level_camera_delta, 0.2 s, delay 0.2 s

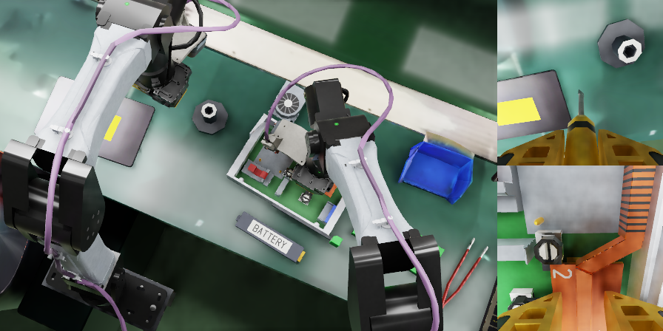R 114 1030 240, -8 100 4, 51 1 86, 24. L -137 919 348, 0 100 0, 85 -1 -52, 19. Camera 1064, 0 97 24, 100 0 0

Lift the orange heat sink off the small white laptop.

R501503500500501500499 L500500500500500500486
